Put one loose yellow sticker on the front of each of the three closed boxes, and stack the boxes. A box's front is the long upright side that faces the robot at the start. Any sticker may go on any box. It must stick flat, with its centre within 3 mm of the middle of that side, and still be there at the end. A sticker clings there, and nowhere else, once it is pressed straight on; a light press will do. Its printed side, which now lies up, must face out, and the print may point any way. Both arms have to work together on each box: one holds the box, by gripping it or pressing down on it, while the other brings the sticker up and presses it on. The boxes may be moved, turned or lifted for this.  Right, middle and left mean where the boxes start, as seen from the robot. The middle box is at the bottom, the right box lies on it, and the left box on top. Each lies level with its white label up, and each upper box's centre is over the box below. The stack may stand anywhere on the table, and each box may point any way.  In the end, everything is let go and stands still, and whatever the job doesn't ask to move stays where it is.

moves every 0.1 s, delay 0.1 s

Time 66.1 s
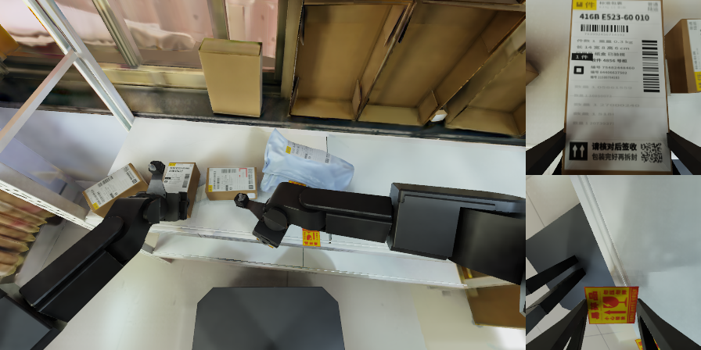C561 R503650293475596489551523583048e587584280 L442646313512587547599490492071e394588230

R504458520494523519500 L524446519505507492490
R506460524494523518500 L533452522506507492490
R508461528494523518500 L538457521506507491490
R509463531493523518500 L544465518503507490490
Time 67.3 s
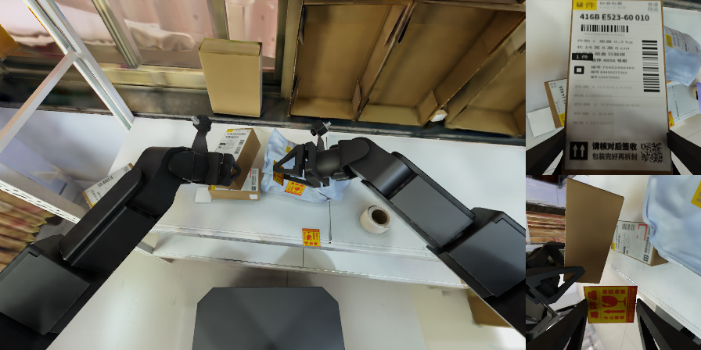C561 R509615321415549519550587501048e600593255 L480623323547579538587463468071e406594247

R491485531494518514500 L506488507503501498490
R484495523495511510500 L500490507
R479501518498507506500 L499490507
R484503513499504502500 L499490507
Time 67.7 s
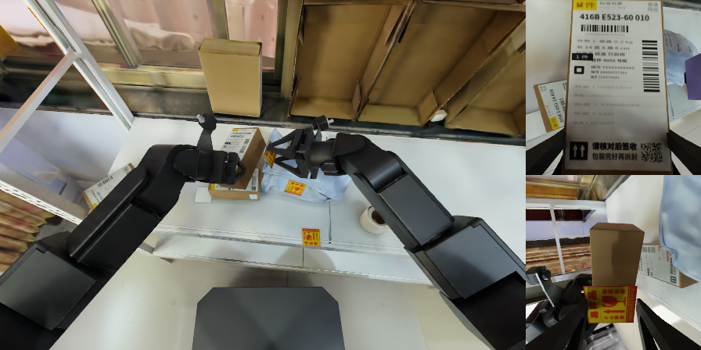C561 R503614329413538531536592488048e592598253 L481622323549579537587462468071e407594248

R488501510 L499490507
R497498510 L499490506
R498497507 L499490506
R498494507 L499492505
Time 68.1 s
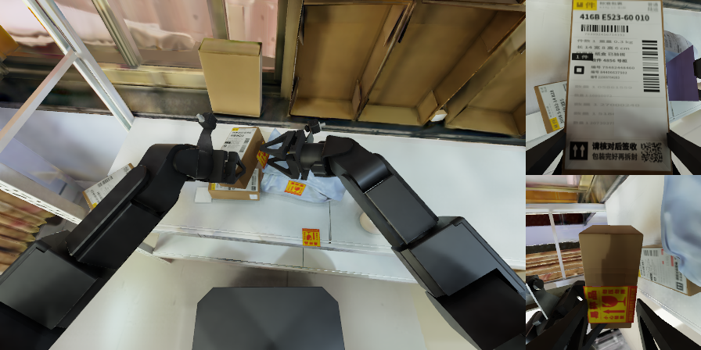C561 R501616330413538531536592486048e589599254 L482622323549579538587462468071e407594248

R498494507 L499494504
R498494507 L499495503
R499494506 L499496502
R501496504 L500497501
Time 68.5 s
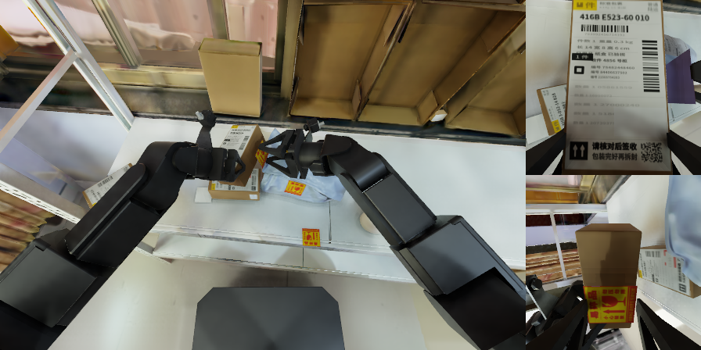C561 R500615330413538531535593486048e588599254 L481621324549578539587462468071e407594248

R501498502 L500497500
L501497500
L500498500
hold
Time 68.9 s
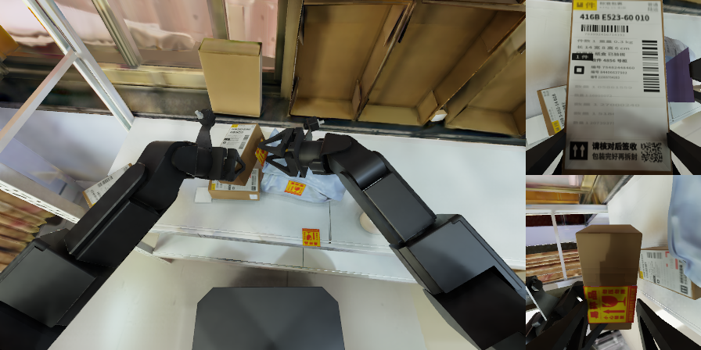C561 R500615331413538532535593487048e588599254 L481620324549578539587462467071e407594248

hold
R498500499
R495500498
R492501498
R491502497
R494502498
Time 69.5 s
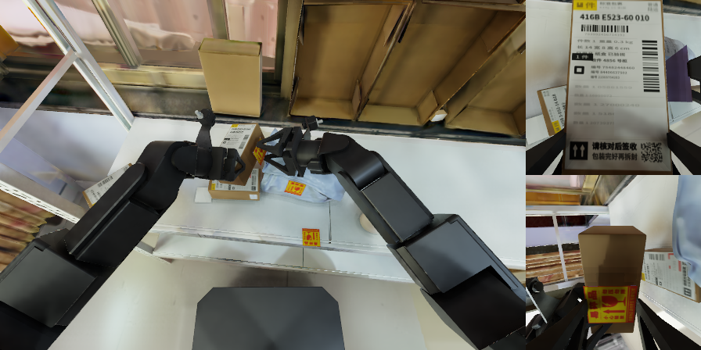C561 R498615331413537533535593487048e587600255 L481620324549578539587462467071e407594248

R495502498
R498502498
R498501498
R499501498
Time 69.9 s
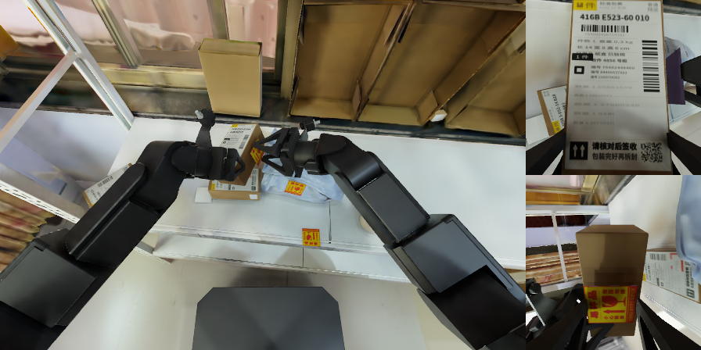C561 R497615331413538532535593487048e586600255 L481620324549578539587462467071e407594248

R499501498
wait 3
R499501499
hold
R498501498
R497501498
R494502499
R493502500
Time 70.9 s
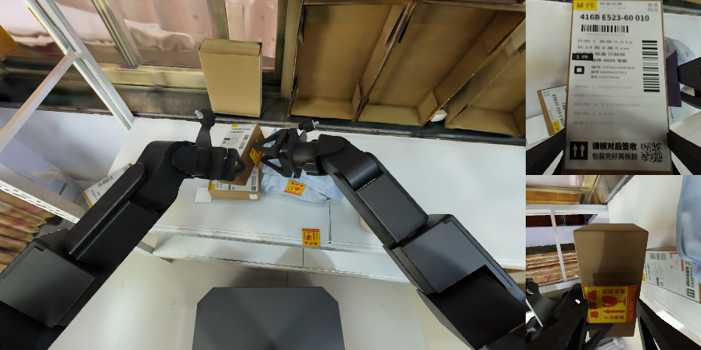C561 R496616331413538532535593487048e585600255 L481620324549578539587462467071e407594248

R492503501
R493503503
R494503502
R495502501
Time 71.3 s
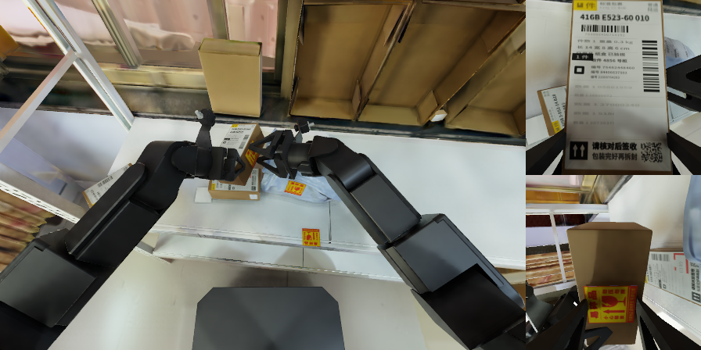C561 R494617331413537533535593487048e584601255 L481620324549578539587462467071e407594248

R497501500
R498501500
R498501500
hold
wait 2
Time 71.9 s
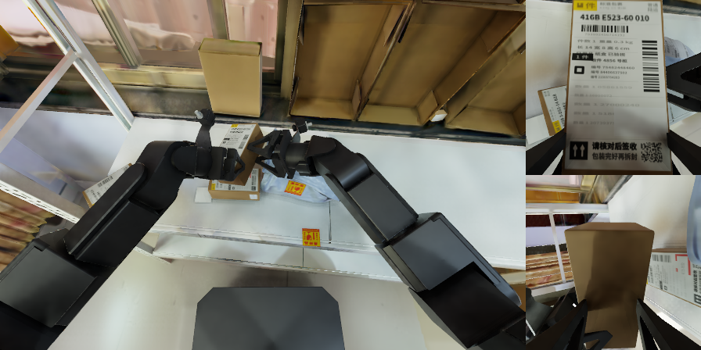C561 R493617331413537532535593487048e583601256 L481620324549578539587462467071e407594248

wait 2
R501500499
R502499498
R502499499500500500537
R502498499500500500537
R504501499499500500525 L501498500
R508505500499501499506 L503495500
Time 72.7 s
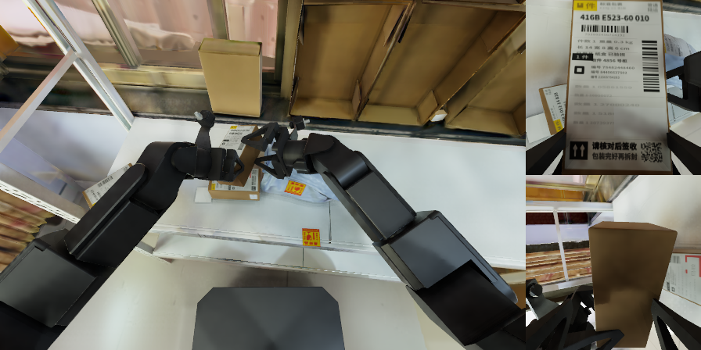C561 R491614332412535532534594489081e582601257 L481622324548579539587462468071e407594248

R509507500 L503495500
R508507500 L503495500
R508507500 L503495500
R511506499 L503496500
R513506498 L503496500
R520502495498501498500 L503496500
R527498492498501497500 L502496500
R547499481497499485500 L494501506501502501490
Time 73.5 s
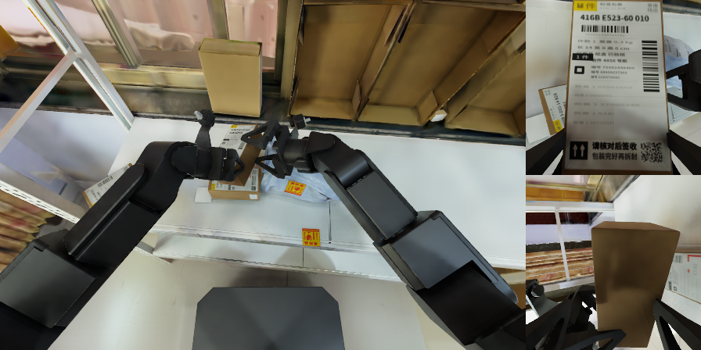C561 R493612331412536532534593489081e586599257 L482620324549578539586462466071e406594249

R562502472495496474500 L483507512501503503490
R566509464496494468500 L457514530503505508490
R552503462499492471500 L438526536502509511490
R535507456499490474495 L425536541501508514490
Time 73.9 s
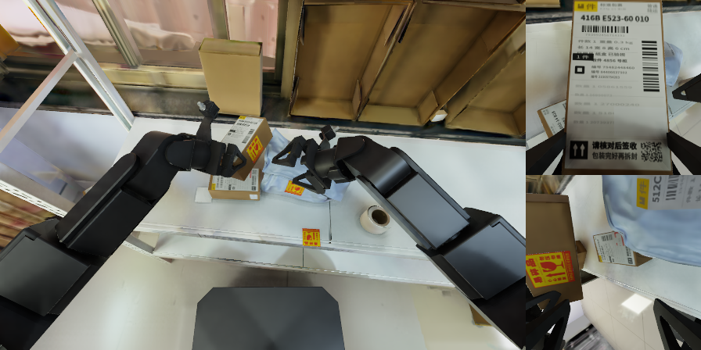C561 R515621317433572520569570481082e600592257 L478618331555575537579468447071e402588253

R533519453497491472495e522479508 L424538541501508514490
R532528454496491472495 L430538537501509512490
R526531458496491473500 L432538534500508512490
R524538468495491473500 L434541529499505512490
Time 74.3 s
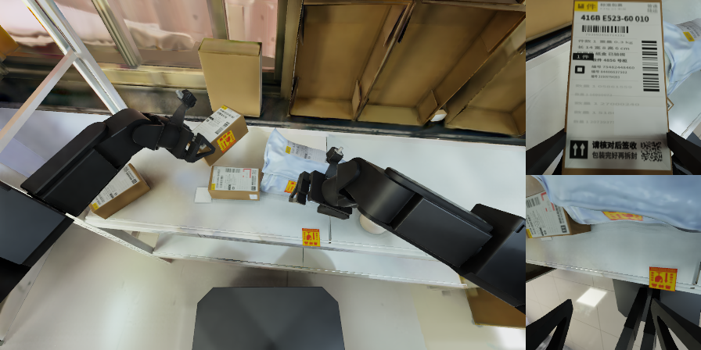C561 R527634299468594509593534486076e604586263 L459625345554577534567485428071e395577263

R519542476494492475500 L437543527499504511490
R516544490496496478500 L446547518499504510490
R504541494496496483500 L454550513498502509490
R500532499498498491500 L470549504497502507490
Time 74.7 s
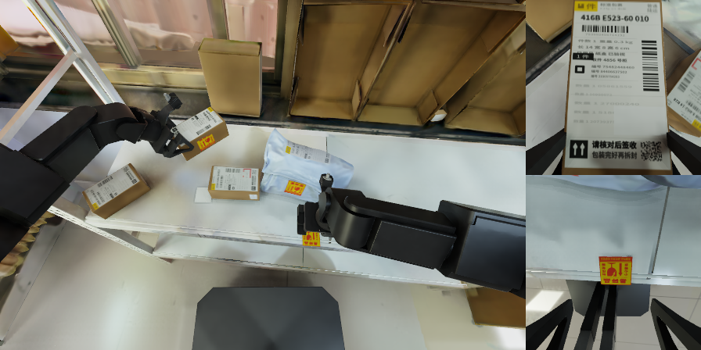C561 R532651292497600501600503493076e599584271 L444637355550580533558498418071e396570273

R502526503 L478546500497502507490
R507518503e500510485 L479540498497500506490
R505513498e500510485 L479535497496497504490
R499506495498502502500 L479530496496496504490
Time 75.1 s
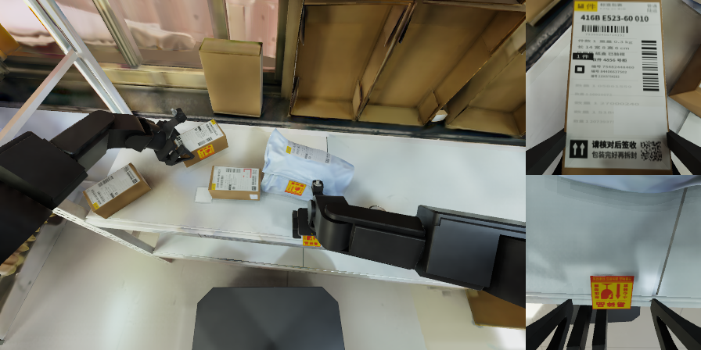C561 R534659293502600502600498494076e594587271 L443648357549581531552501415071e402569280

R498500498 L481527495496496503490
R500498500 L482521495497496503490
R500498499 L481518495496496504490
R500498499 L482513495497496503490
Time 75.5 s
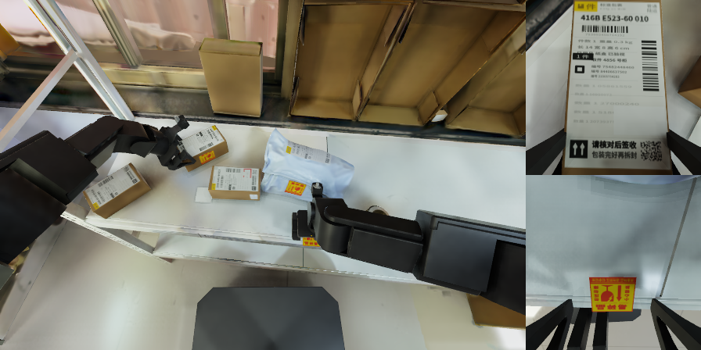C561 R533660293501600502600499494076e594588270 L443653356549582530552500415071e405570282

L482512496497496503490
R500499498 L483510495497497503490
L483510496497496503490
L483510495498496503490
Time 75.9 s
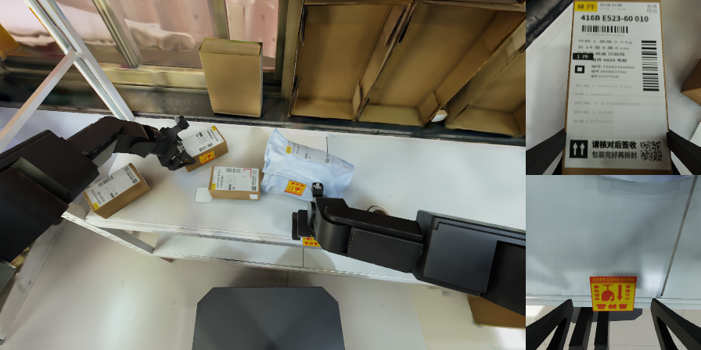C561 R533660293501600501600500493076e594588269 L442654357548582530553500415071e406570283

L483510495498497503490
L486508494498498502490
L489507495498498502490
L495504497
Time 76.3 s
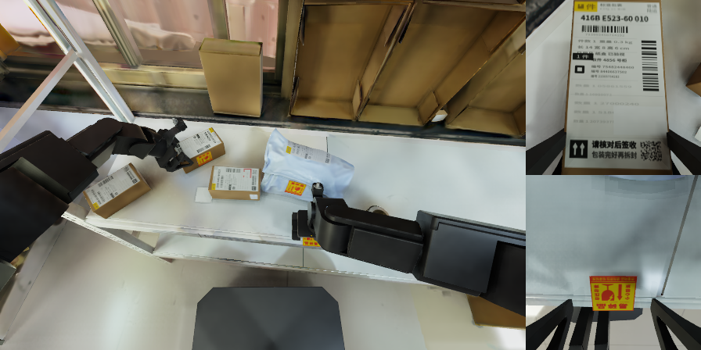C561 R533660293500600501600500493076e594588269 L440655356546583530554500416071e406570283

L496503497
L497502498
L496501499
L497501499
L497500499
L498500499
L497499500
L498499500
L498499500
L498500500
L498500500
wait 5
L500500500500500500530
L500500500500500500530
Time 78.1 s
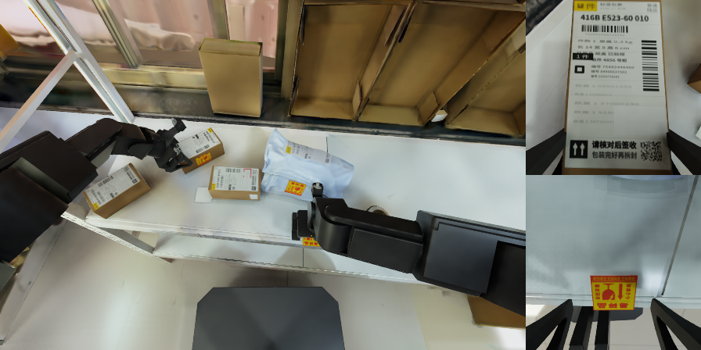C561 R533660293500600501600500493076e594588269 L439656356546583530555500416078e406570283

L501499500500500500522
L505498500
L506497502
L505497501
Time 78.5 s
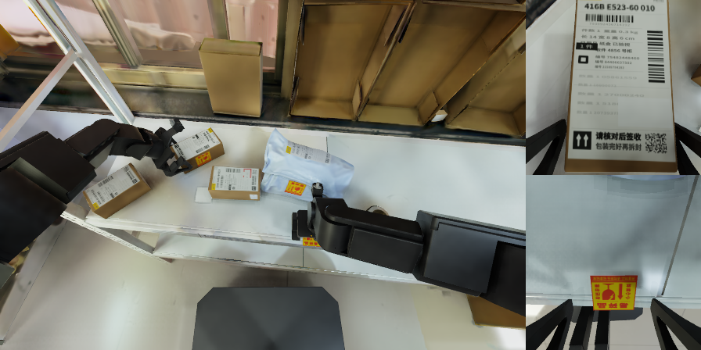C561 R533660293500600501600500493076e594588269 L438656356545584530556500417099e405570283

L505498501
R500501500 L505492501
R500502500 L503486501
R501504499 L503470501501502499500
R501506499 L500460499500504500500
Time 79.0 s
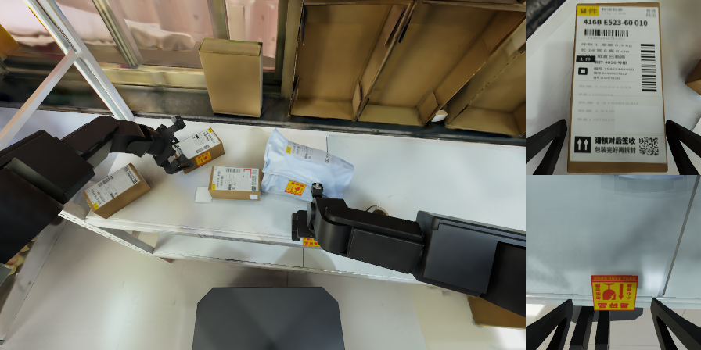C561 R532660293500600501600501494076e594589269 L439651356544585529555499416099e403568281

R502506499 L509453493501512501500
R502507501 L521452488501519503500
R502507501 L536462480502521503500
R501506501 L544471478502521503500
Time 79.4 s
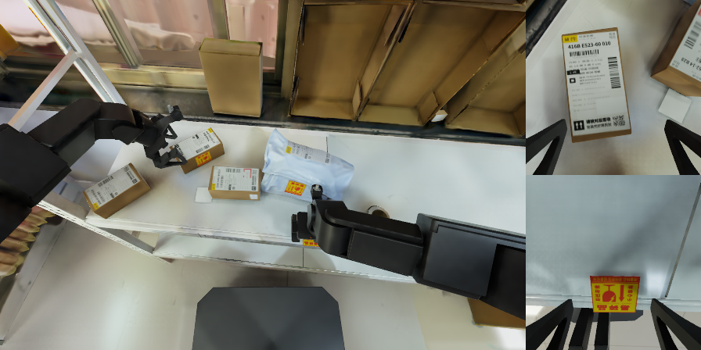C561 R533661293500600502600500494076e594589268 L444636350545588518538500407099e397565278

R500506500 L546486470500522503500
R499505501 L544495470500520503500
R499505501 L540500473499518503500
R498505501 L541501474499517502500
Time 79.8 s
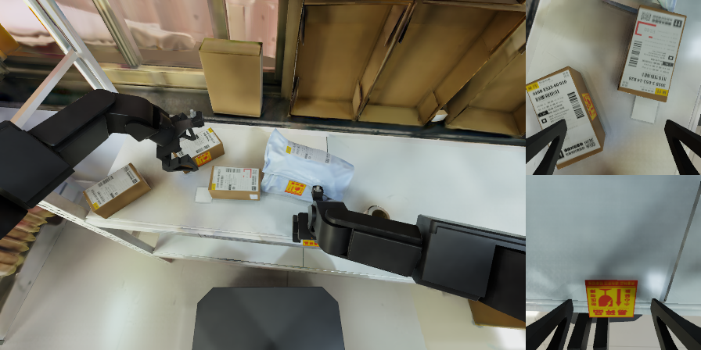C561 R533663292500600501600500494076e594590267 L458633339543590506512501401099e398566279

R498504501 L535508479499515502500e516512506
R497503500 L527512482500514501500e516512505
R496503500 L518517490499507499500
R496503500 L507522494499503500500
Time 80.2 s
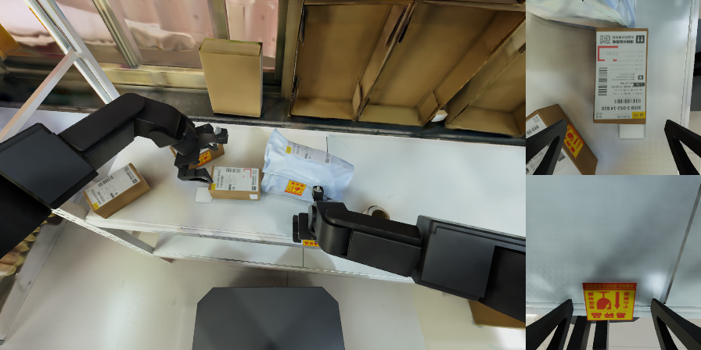C561 R534663293500600501600500494076e594590267 L469636333542591499494502400099e403569281

R498502500 L500522496
L500520494497499501500
L501515495
Re497503496 L502511496
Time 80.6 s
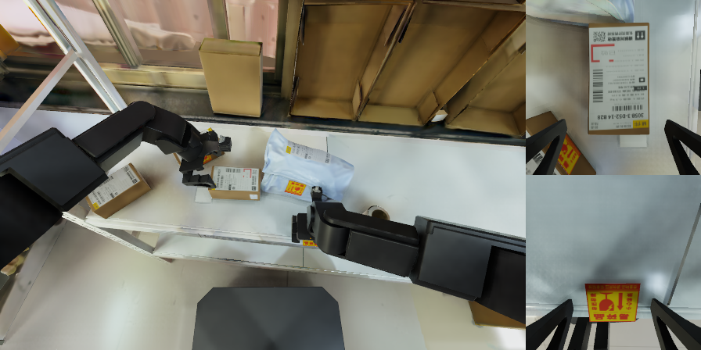C561 R533664292500600501600500493076e594590267 L468642333541591499493502400099e405570281

Re497503496 L501508497
L501506497
L501505497
L501505497
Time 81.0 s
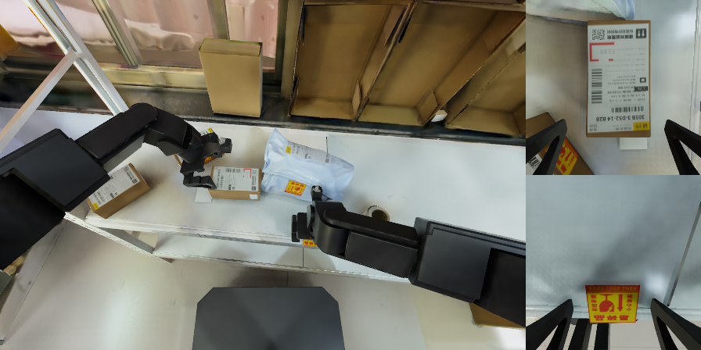C561 R533664293500600501600500493076e594591266 L468642333541591499493501400099e405571281

L501505497
L501505496
L502503497
L501502498
hold
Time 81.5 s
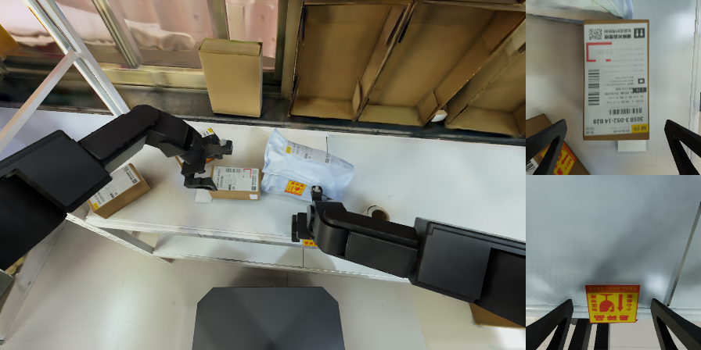C561 R533664293500600501600500493076e593591266 L469643332541591498493500400099e406571281

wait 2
R500501499499500499495 L500502499
R500501499499500499495 L501504499
R499500500500500500495 L501510499
R500500501500500500495 L502514500
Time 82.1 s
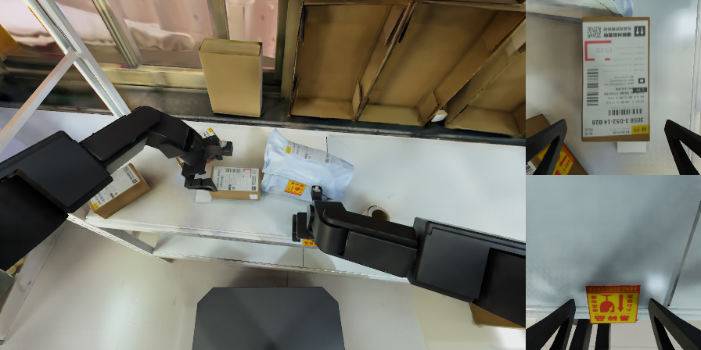C561 R533664293500600501600500492072e593591266 L469645332541591498493501400099e407572282

R500500499500500500495 L501517499
R500500499500499500495 L500518499
R500500499500499500495 L499516499
R500500499500499500495 L499514499
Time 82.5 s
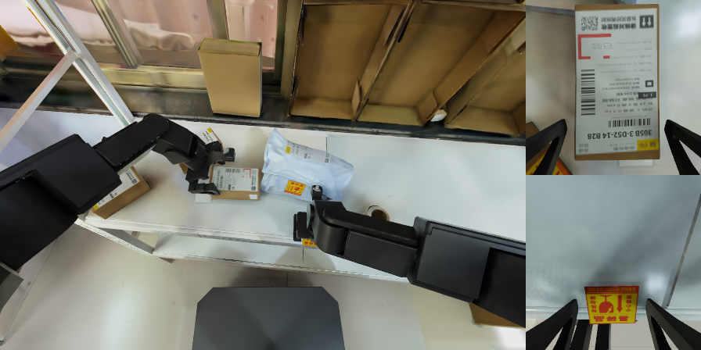C561 R533664293500600501600500492065e593591266 L469652332541591498493501400099e409573283

R500500499500500500495 L500511500
R500500499500500500495 L500509500
R499500498500499500495 L500505500
R499500497499499500495 L499503500
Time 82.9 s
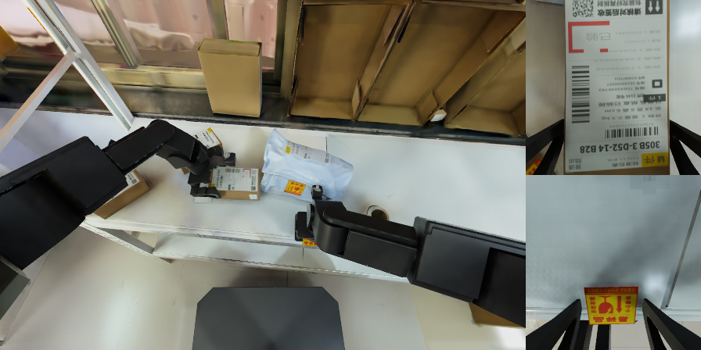C561 R533664293500600502600500492059e593591266 L469656332541591497493500400099e411574283

R499500498499499500495 L500501501500500500460
R499500499500499500495 L500500500500501500460
R499500499500499500495 L501499501500501500470
R499500498500499500495 L500498501500500500484
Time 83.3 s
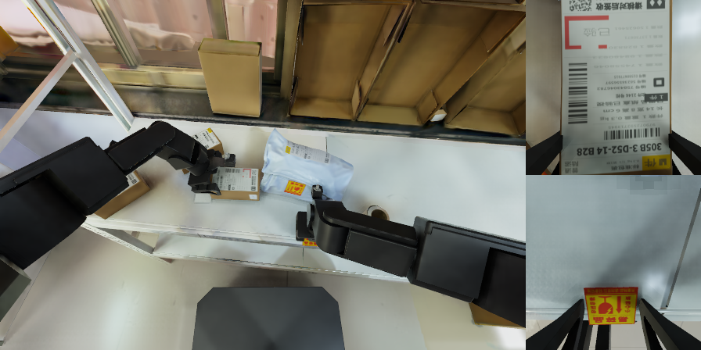C561 R533664294500600502600500492052e593591266 L469657332541591497493500400072e411574283

R499500498500499500495 L500498502500500500484
R499500498500499500495 L500498501500500500484
R499500498500499500495
R499500498499499500495
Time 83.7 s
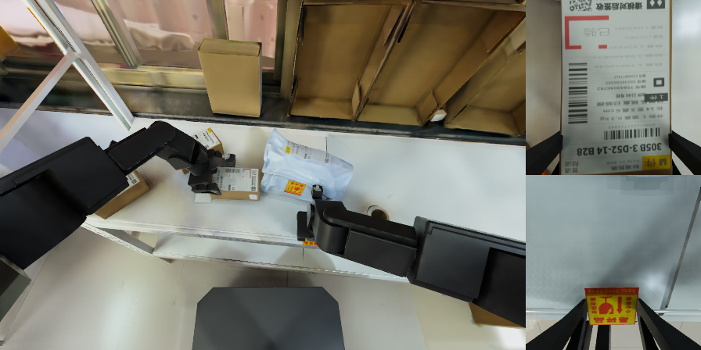C561 R533664294500600502600500492048e593591266 L469657332541591497493500400072e411574283

R499500497499499500495
R499500498500499500495
R499500498500499500508
R499500498
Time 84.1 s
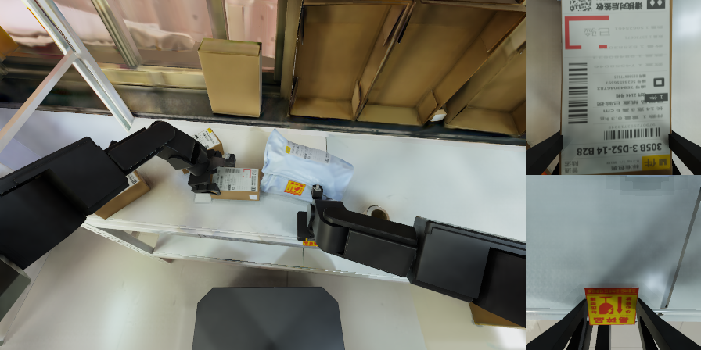C561 R533664294500600502600500492047e593591266 L469657332541591497493500400072e411574283

R499500498
R499500498
R499500498
hold
R499500498
R499500498
R499495498 L500496500
R499490498 L500492500
R496477501502500507500 L497483500
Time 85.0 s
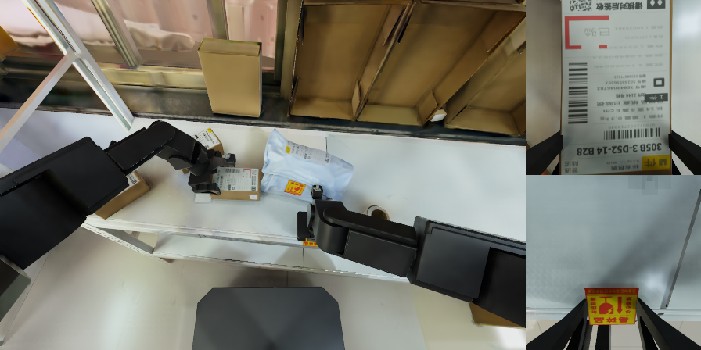C561 R533664292501600500600499492047e594591266 L469656331540592497494499400072e410573283

R494465506504502514500 L495474498
R494454516505505520500 L490461499503500498490
R499453521506506520500 L486455497503500498490
R494453528507507521500 L490460496500491496490
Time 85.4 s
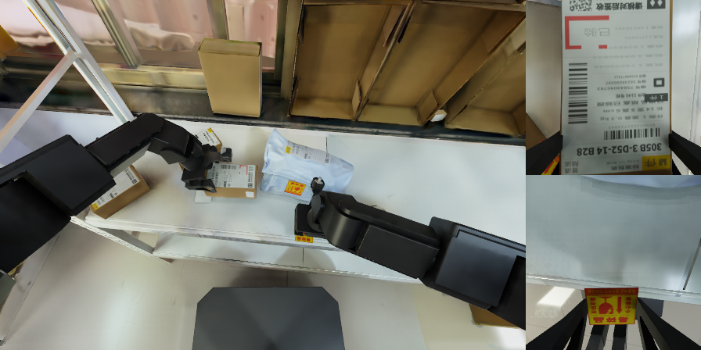C561 R526649296475597505596525489047e599591261 L465645329539592496494498400072e404572279

R487454530507506523500 L495468497497482495490
R488458532507506522500 L499475495496478495490
R488460532506506521500 L501477494495476495490
R485461533506507521500e490512486 L505474495496476494490
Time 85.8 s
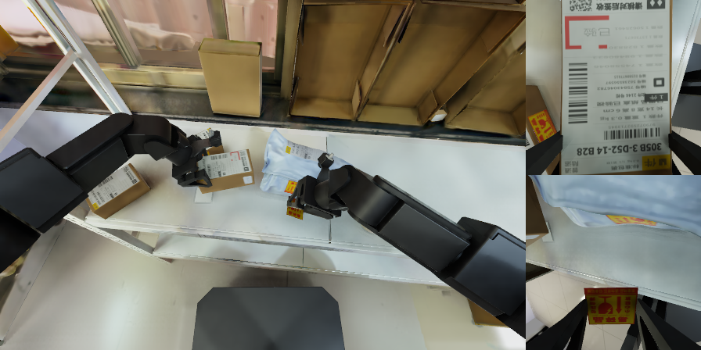C561 R520634308446583514582556485047e601592255 L464636328544590501528488405072e397573271

R480461533506507522500e483516487 L509473496497475493490
R476463531505506523500 L513473495497476493490
R481467532505506521500 L515473494496477493490
R483473532504507519500 L517473496496476493490e507521477
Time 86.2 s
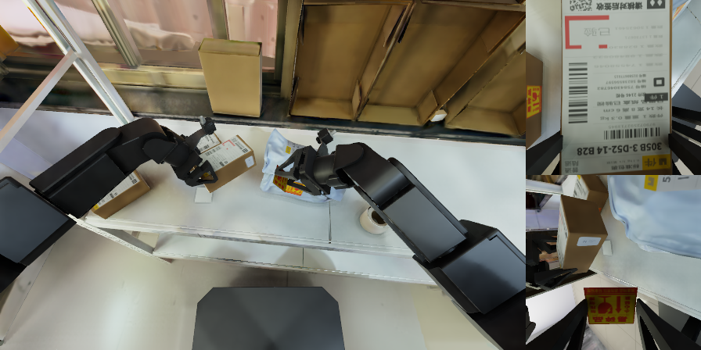C561 R509617320423559525557581487047e594598251 L466630326547588511562477425072e395578261

R480479528503506518500 L520473497497476493490e512524479
R478490521502504515500 L526476496498478492490
R480500518501504511500 L524477496499481494490
R483508512499502505500 L517479499499484495490
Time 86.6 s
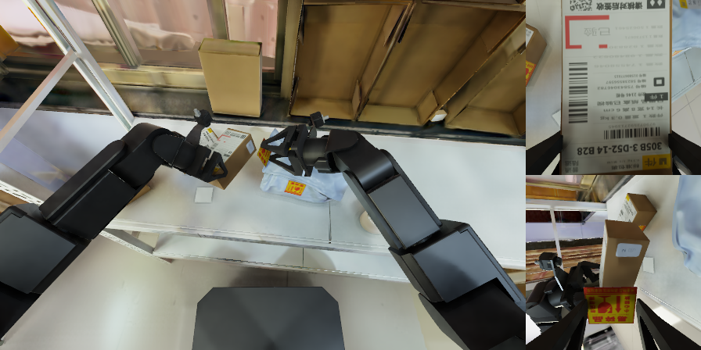C561 R499611330413538532536593489047e585602252 L472625325545587520583467455072e400586255

R486510508 L515481500500488495490
R491506506 L510485501502491496490
R494503504e491501502 L506487501502495497490e500500501
R497499504 L502490501502497499490e497496502
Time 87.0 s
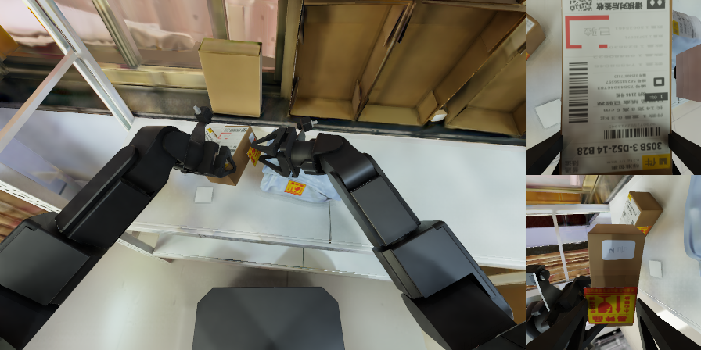C561 R495615331413538532535593486047e580603252 L476622324546585524587462468072e404590253

R498497503 L502493500
R503497503 L499490504503501500490
R504498503 L498490504503500499490
R503498503 L497490505503500500490
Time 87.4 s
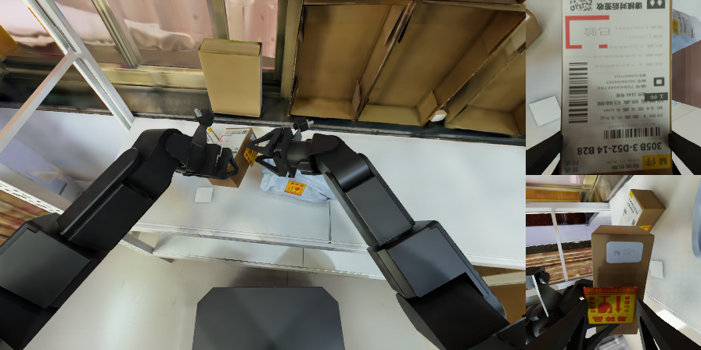C561 R494615331413537532535593486047e578604252 L477622323546586523587462468072e404590253

R502498502 L499492503
R502498502 L500494503
R502498502 L500497501
R502499501 L499498501
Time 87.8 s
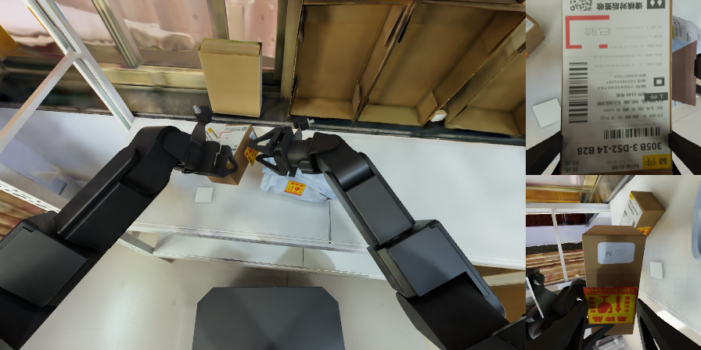C561 R494614331413537532535593487047e578604252 L477621324546585525587462467072e403590254

hold
L499499501
L499499501
hold
R498500498
R496502496
R495503495
R495503496
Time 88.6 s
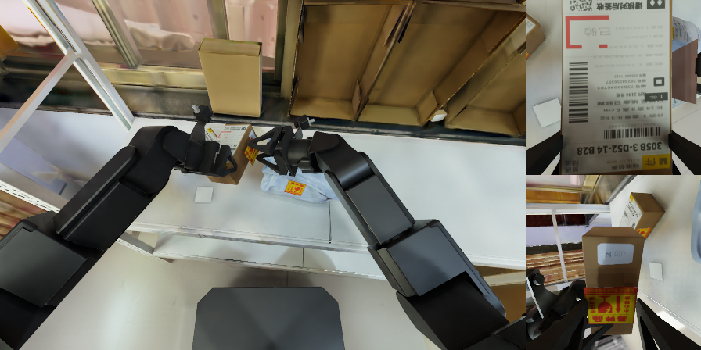C561 R494615332413538533535593487047e578604253 L476621324546585525587462467072e403590254

R495501497
R496501498
R496500497
R496500497
R496500497
R496501497
R496501497
R497501497
R498500498
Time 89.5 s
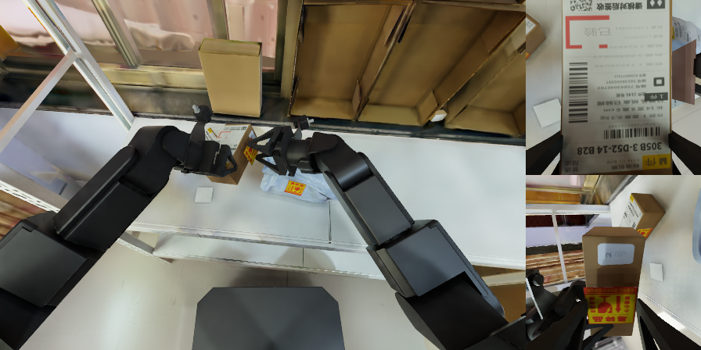C561 R493615331413537533535593487047e578604252 L476621324546585525587462467072e403590254

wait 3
R498500499
R497501497
R497501497
R497501498
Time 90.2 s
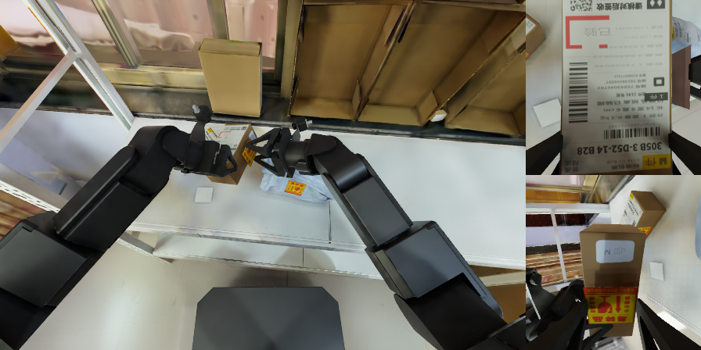C561 R492615330413538532535593487047e577604252 L476621324546585525587462467072e403590254

R498499500
hold
hold
hold
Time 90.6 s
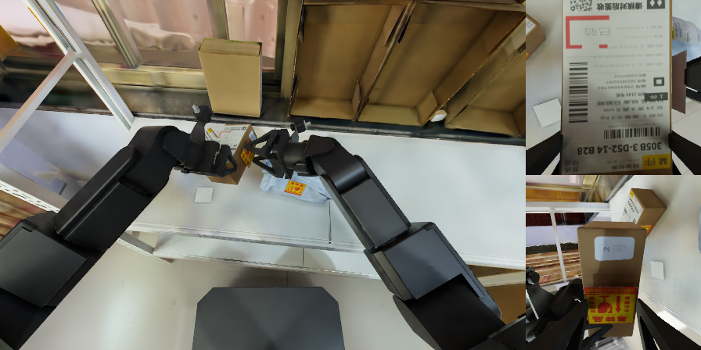C561 R492615330413538533535593487047e577604252 L476621324546585525587462467072e403590254

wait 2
R499499501
R497500502
R496500502
R494502503
R493505503
R493505502
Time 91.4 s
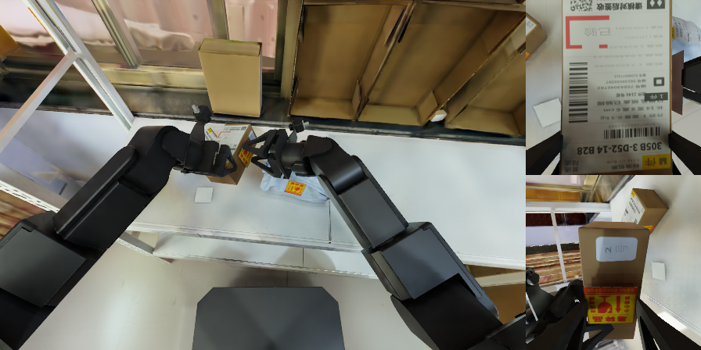C561 R491616331413537533535593487047e576604252 L476621324546585525587462468072e403589254

R493503501
R496501501
R497502500
R498501500
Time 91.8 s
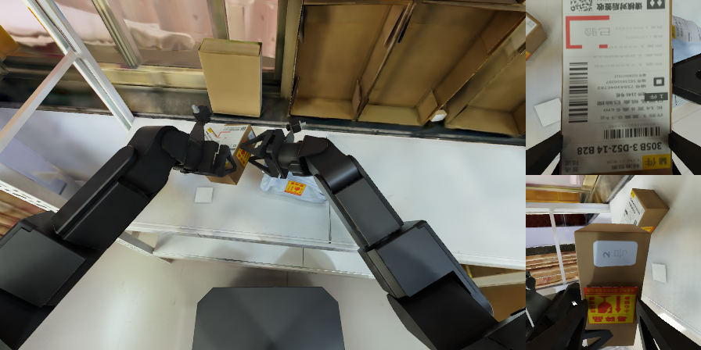C561 R489616331413537533535593487047e575604253 L476621324546585525587463467072e403589254

R498501500
R498501500
hold
hold
hold
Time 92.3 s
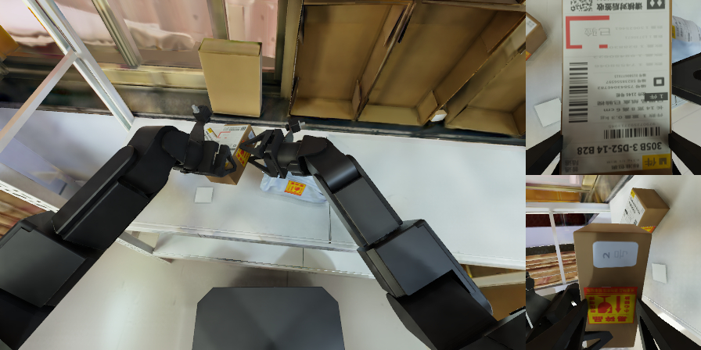C561 R489617332413537533535593487047e575604253 L476621324546585525587463467072e403589254

hold
R500500500500500500537
R500500499500500500537
R501500500500501500524
R502499501500501500505
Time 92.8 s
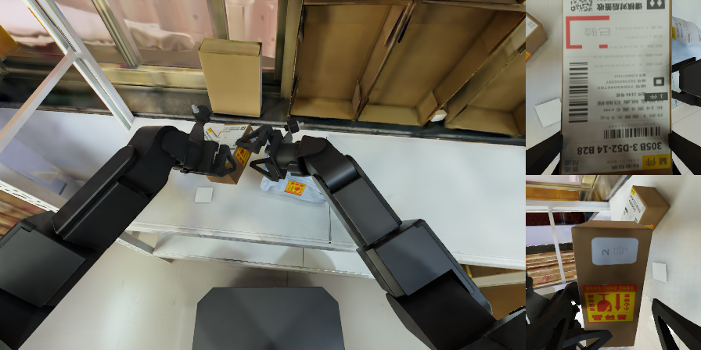C561 R488617331413537532535593487083e575604253 L476621324546585525587463468072e403589254

R501498501
R501498502
hold
R503498500
R505497499
R509496497
R514493497
R520490493506498503500 L494500505501502501490
